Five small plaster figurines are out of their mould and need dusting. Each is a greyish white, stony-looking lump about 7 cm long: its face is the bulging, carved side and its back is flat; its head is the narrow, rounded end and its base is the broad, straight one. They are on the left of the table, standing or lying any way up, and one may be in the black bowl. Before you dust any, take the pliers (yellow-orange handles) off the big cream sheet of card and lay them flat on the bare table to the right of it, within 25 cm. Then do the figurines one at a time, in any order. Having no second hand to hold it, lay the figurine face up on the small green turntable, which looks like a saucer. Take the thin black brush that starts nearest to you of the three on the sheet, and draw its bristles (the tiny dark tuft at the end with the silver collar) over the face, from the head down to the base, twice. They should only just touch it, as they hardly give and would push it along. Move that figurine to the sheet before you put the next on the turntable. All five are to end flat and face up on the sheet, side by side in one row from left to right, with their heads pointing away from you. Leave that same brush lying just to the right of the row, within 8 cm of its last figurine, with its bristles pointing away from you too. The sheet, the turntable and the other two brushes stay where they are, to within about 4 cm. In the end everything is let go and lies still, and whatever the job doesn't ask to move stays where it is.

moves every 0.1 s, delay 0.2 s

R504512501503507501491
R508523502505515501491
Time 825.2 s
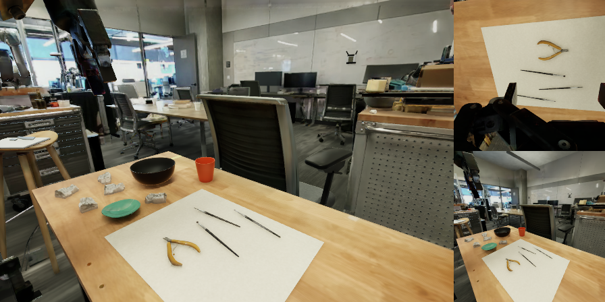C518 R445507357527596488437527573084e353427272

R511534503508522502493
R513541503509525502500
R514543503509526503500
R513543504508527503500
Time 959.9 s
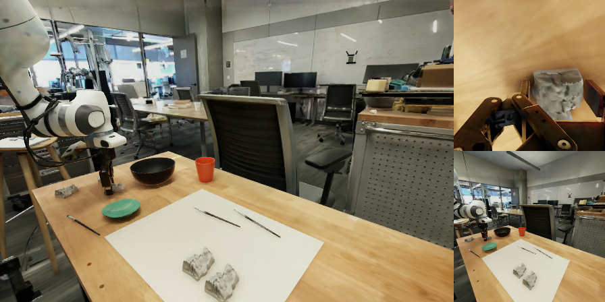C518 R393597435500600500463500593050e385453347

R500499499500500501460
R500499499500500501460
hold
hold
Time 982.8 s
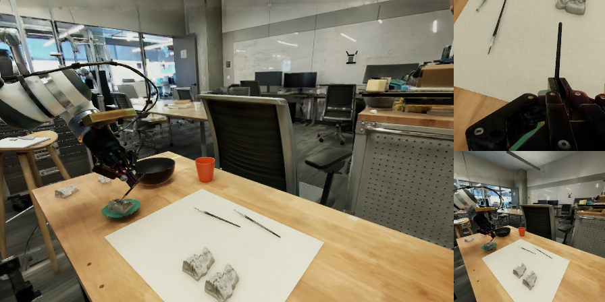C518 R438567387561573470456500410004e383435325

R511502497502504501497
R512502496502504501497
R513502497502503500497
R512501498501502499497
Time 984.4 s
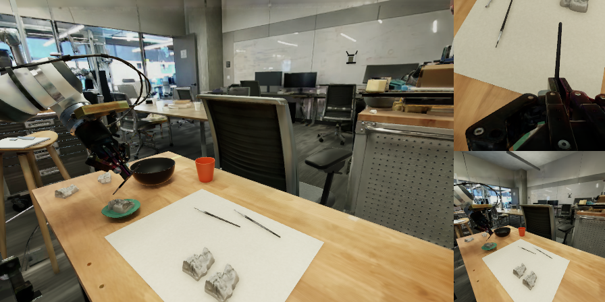C518 R432563391563574474460501408004e380433322

R499508502
R501510501
R501512502
R501513504
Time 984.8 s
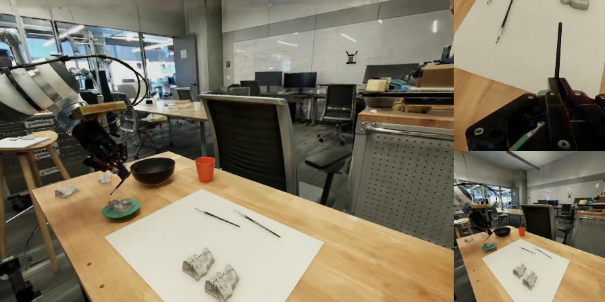C518 R431563391563574474461501408004e380433322

R501514505
R501514506
R502512507
R502510508
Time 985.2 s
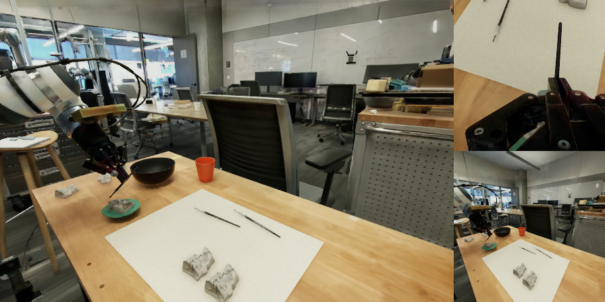C518 R431565390562573473461499408004e380433323

R502508509
R502508509
R502507509
R503505508
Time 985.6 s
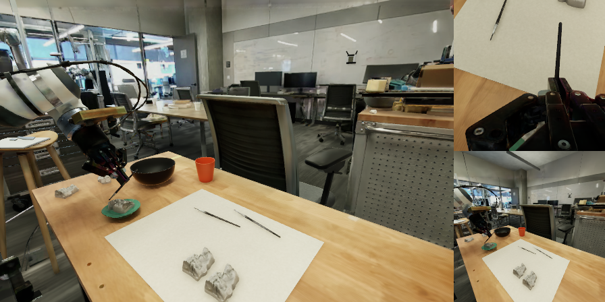C518 R430567390562573473461499408004e380434324

R503503506
R502501503
hold
hold
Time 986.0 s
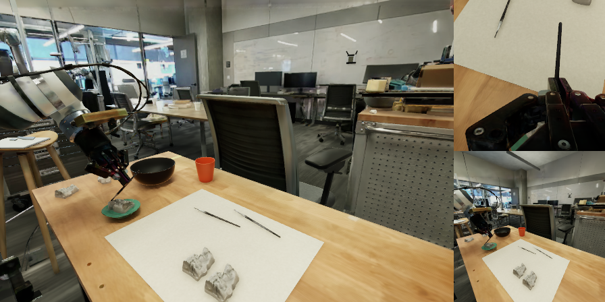C518 R431568392563573474462500407004e381435326

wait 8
R502499498
R504499497500501500497
R506498496
R508498496
R509498495500502500497
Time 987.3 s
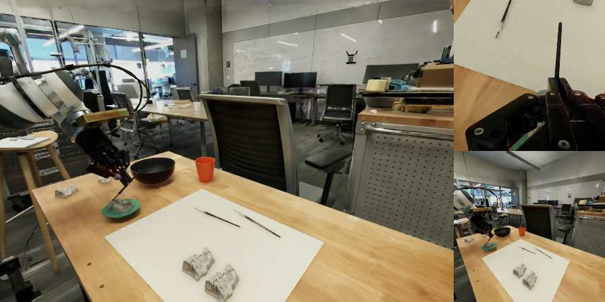C518 R432568392563573474462500408004e381435326

R510499494500503500497
R510499494501503500497
R509500493501504501497
R508500494501504501497
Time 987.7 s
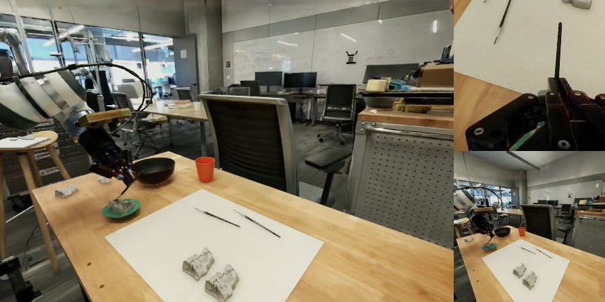C518 R435568391563573472460500409004e381435326

R508501494501504502497
R507501494501504502497
R506501494501504502497
R505501494501504502497
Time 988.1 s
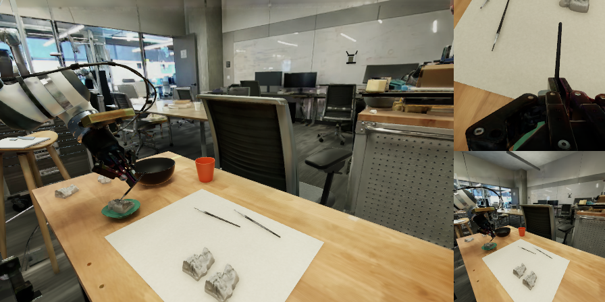C518 R437568389562573471457501410004e382435326

R504502494501504503497
R504502494501504503497
R504502493501504503497
R505502492501505503497
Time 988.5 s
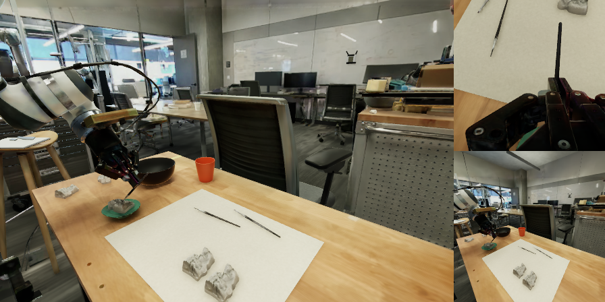C518 R439568388562573470455502411004e383435326

R505502491501505503497
R506502491501505503497
R506502491501505503497
R506500492500503501497
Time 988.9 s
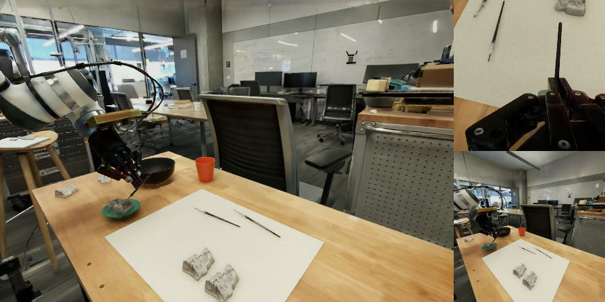C518 R442568387560573469452502412004e383435325

R506498494499502500497
R503488495
R502478496
R495469496500500503497
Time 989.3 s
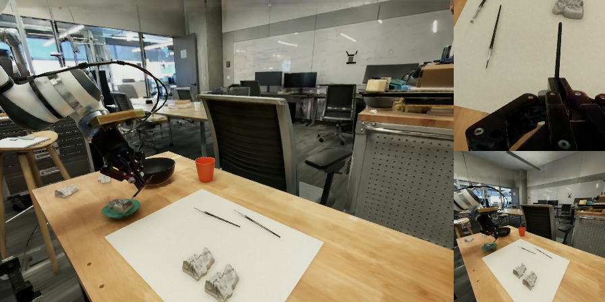C518 R444568385560573468451502413004e384434324

R489462494501501506497
R476477490503501512497
R465493487505501516497
R458510486507500518497
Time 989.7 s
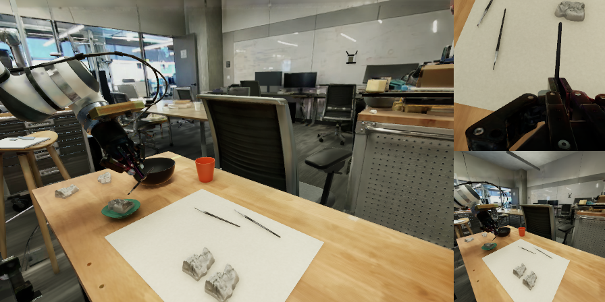C518 R442561387557577470449504414004e383432320

R456520487508499520497
R457524488508499520497
R458524490508499521497
R459523491509499520497
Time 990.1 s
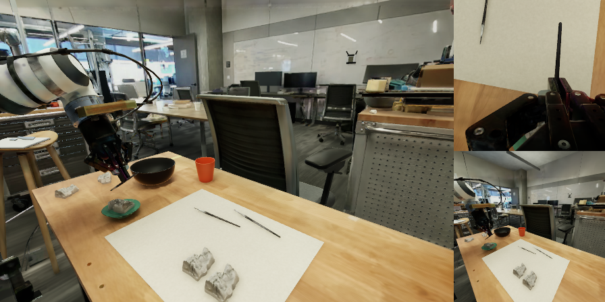C518 R430565385543587477448503415004e381429314

R459522492509499520497
R459521492510499520497
R459521492510499520497
R472513493507499514497
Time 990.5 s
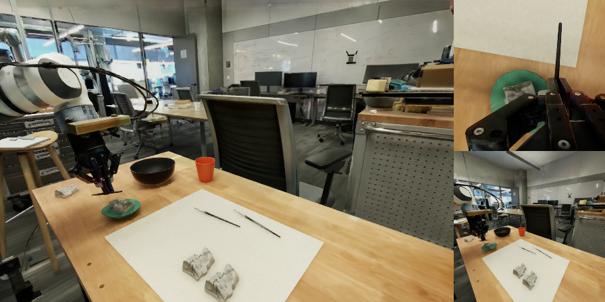C518 R418574385525596486447502415004e381429312

R476512493506499512497
R478511495506499511497
R478511496506499511497
R484508496504498509497
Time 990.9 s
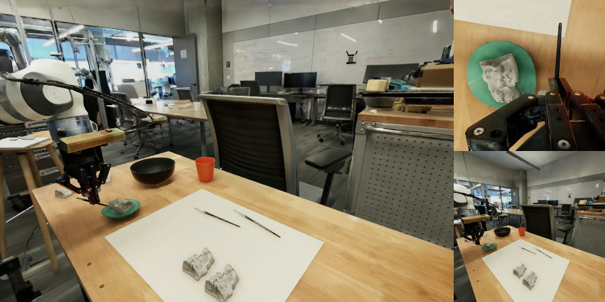C518 R409579384511599494446501416004e381429312

R489510497503498507497
R492511499502498505497
R494512499502498504497
R495513500501498504497
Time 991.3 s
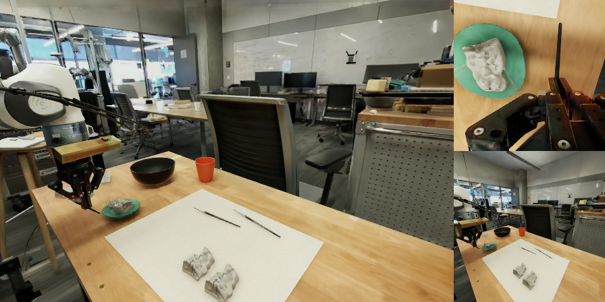C518 R404582383505600498445501416004e381429312

R495514500501498504497
R496513500501498503497
R496513500501498503497
R496512500501498503497
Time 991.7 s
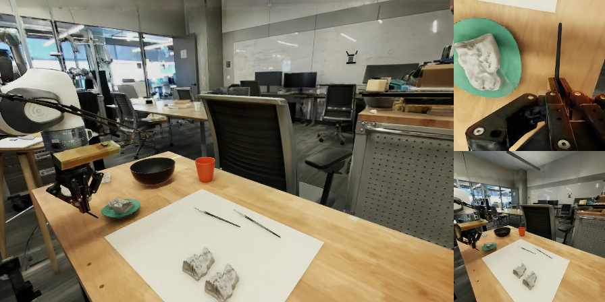C518 R403585383502600499445501416004e382430314

R497509500501499503497
R498506501
R499504501
R499502501
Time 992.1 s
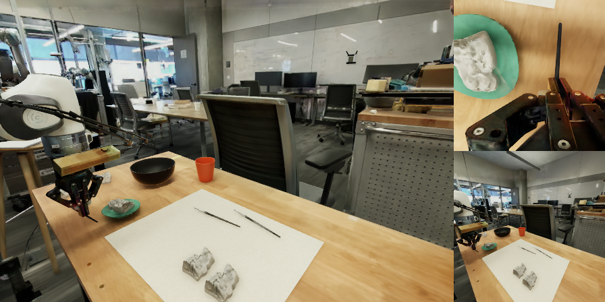C518 R402587382501600500445501416004e383430316

R499502501
R499502501
R500502500
R500502500
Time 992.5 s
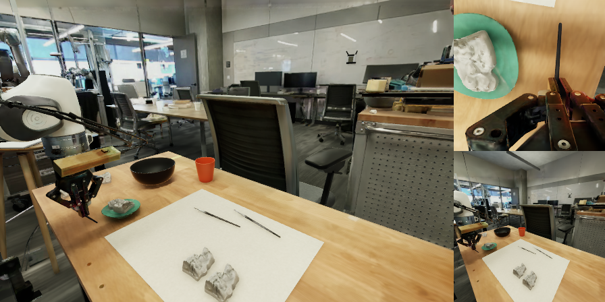C518 R402587383500600500446500416004e383431316

hold
hold
hold
hold
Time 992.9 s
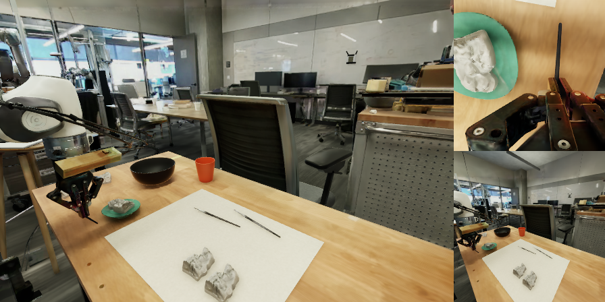C518 R402588382500600500446500416004e383431317

R500509501
R500518501
R500522501
R500523500
R501518501
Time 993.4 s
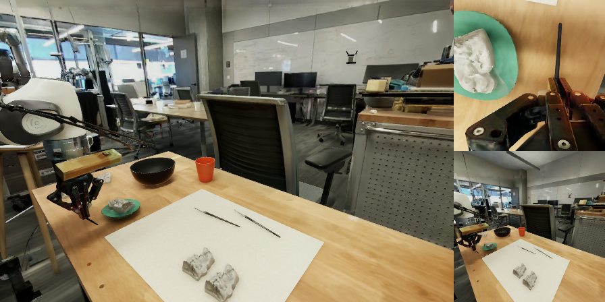C518 R402590382499600501446500416004e384432319

R502512503
R503507504
R503503504
R503501503
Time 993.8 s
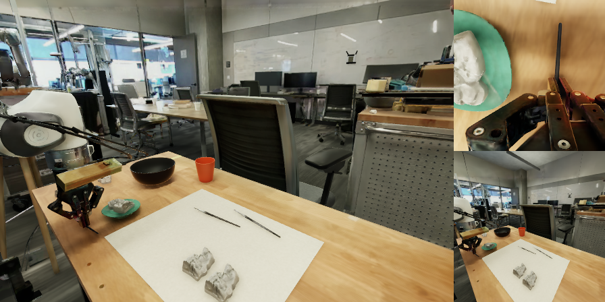C518 R401595382499600500446500416004e386434323

R503501502
R503501502499499499519
R502501501499499499519
R502501500499499499516
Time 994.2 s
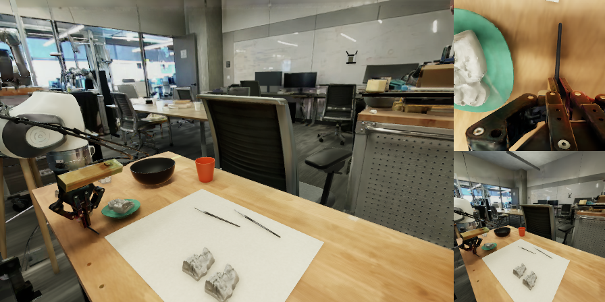C518 R402595383499600501446500416006e386435324

R500501500499500499507
R499485500
R499470500
R504459504499499500500
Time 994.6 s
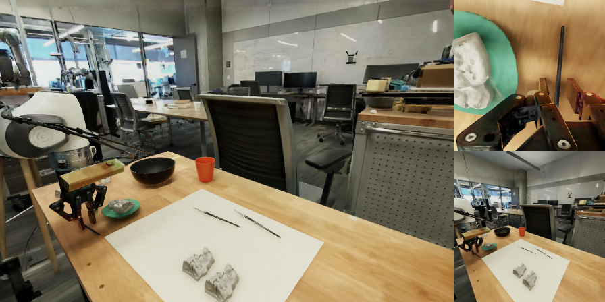C518 R403596383500600501447500415022e386435324

R511451506499498500500
R520454512499495500500
R528461516499493501500
R532471517499492501500
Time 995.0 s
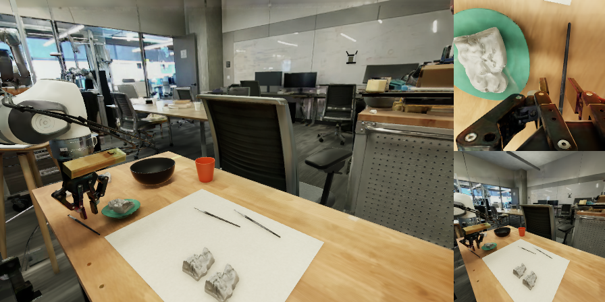C518 R405586387501600501449501414022e384432319

R530480516499492501500
R525486513498493502500
R514492508498495502500
R511495507498496502540
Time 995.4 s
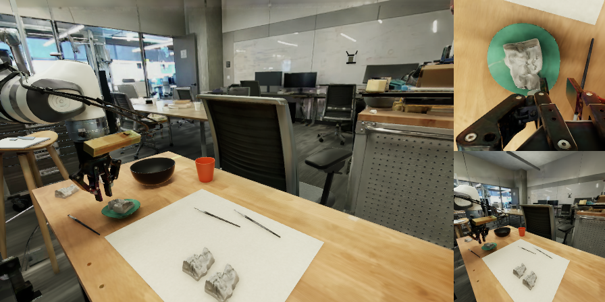C518 R415578393502600502455502411022e385430316

R509497506498496502540
R509497505498496502540
R509497504498497502538
R509497503498497502529
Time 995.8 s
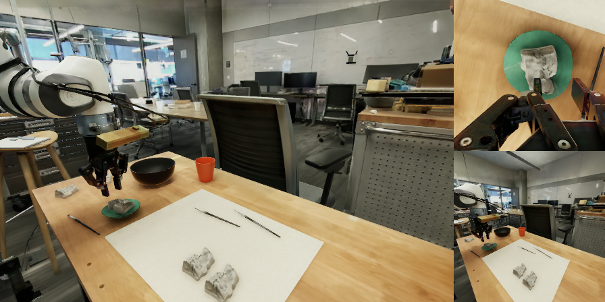C518 R418577395502600501458502409039e386431316

R508497503498497502520
R507496503498497502512
R507496503498497502500
R505497501499498502500
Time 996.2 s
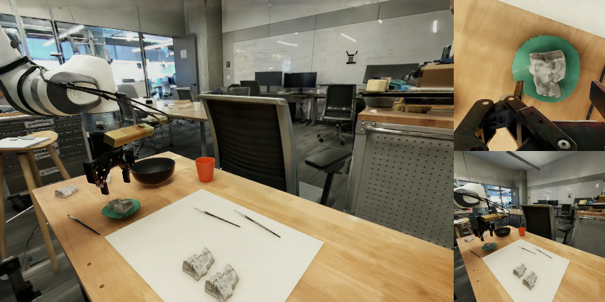C518 R421576397502600501461502408072e387432318

R503498499
R501499497
R500500497
R499500497
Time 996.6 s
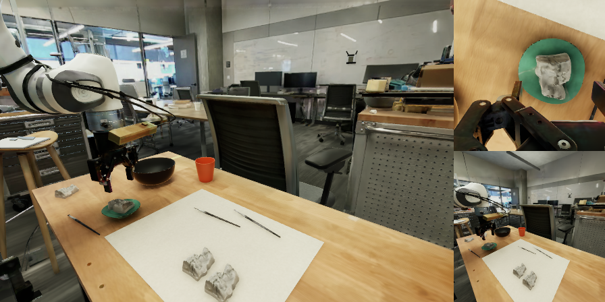C518 R422575398502600501462502408073e387432318

R499499498
R498499499
R498499500
R497500500
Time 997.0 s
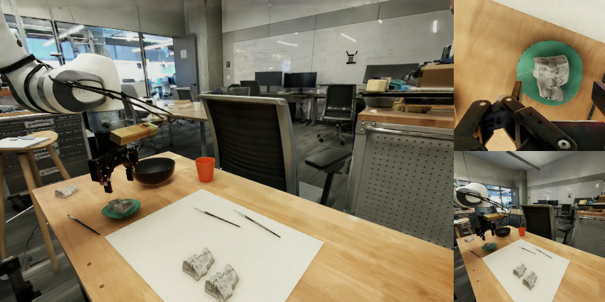C518 R422575398501600500462500407073e387432318

R498500500
hold
hold
hold
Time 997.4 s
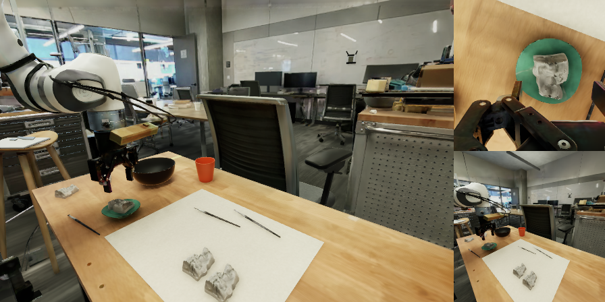C518 R422575398500600500462500407073e388432318

hold
R500515499
R500530499
R500531500
R501534502
R502533504
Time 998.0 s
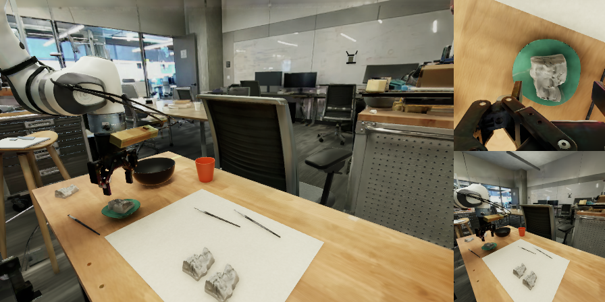C518 R421580397499600499462498407073e389433320

R503527506
R504523507
R504516507
R504512507
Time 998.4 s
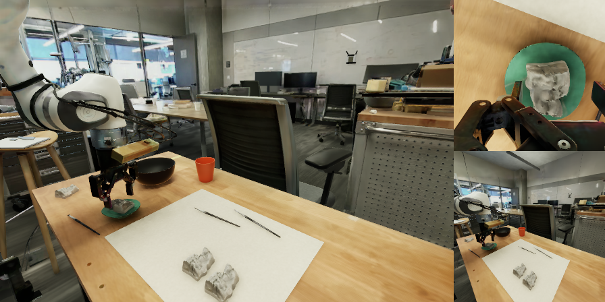C518 R421588396498600498462497407073e391437325

R504507506
R504505506
R503503505
R503502505
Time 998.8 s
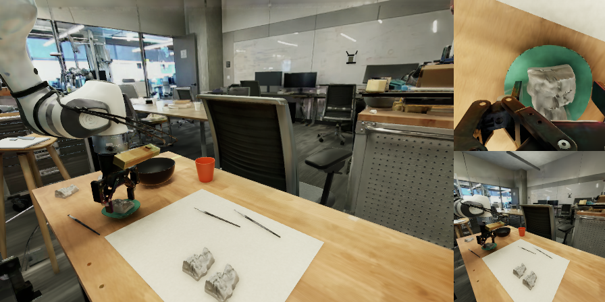C518 R421591396498600498462497407073e392438328

R503502505
R503502505
R502502503501499499494
R502502501501499499494
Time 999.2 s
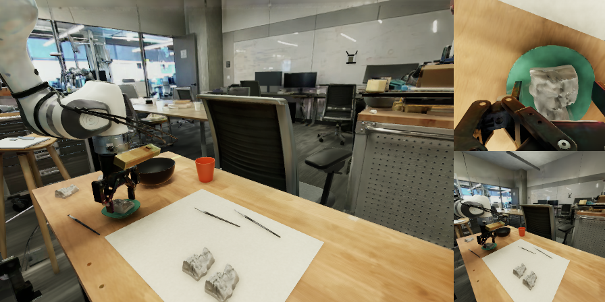C518 R421591397499600499462499407073e392438328

R501501500500499499491
R501501500500499499495
R501500499500499500460
R501500499500499500460
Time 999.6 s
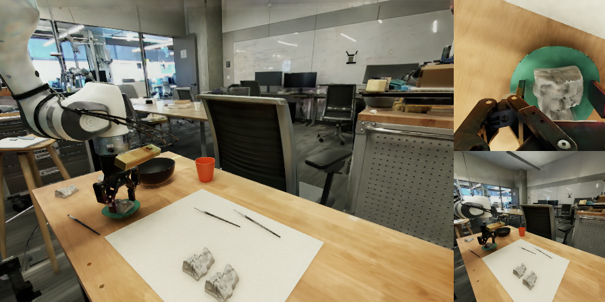C518 R422591398499600500462500407061e392439329

R501499499500500500460
R501499499500500500460
R501499499500500500460
R501499499500500500460
